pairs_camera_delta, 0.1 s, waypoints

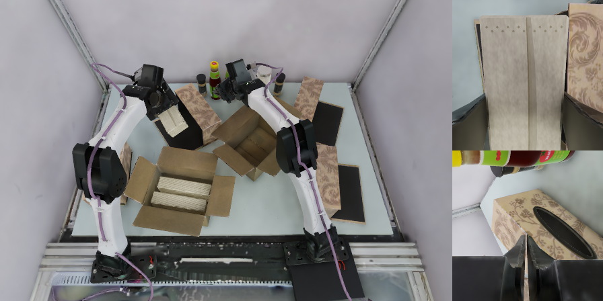R -36 -231 1054, -35 -28 90, 53 73 43, 0. L -225 -157 1003, -9 -16 98, 83 -56 -2, 70. Camera 951, -1 -50 -86

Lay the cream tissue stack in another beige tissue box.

R: position x=-2 y=-1 z=-3 rotation rx=+0.4 ry=-0.4 rz=+0.4 | L: position x=-7 y=+5 z=+9 rotation rx=+0.1 ry=-4.8 rz=-0.6 grip=-6
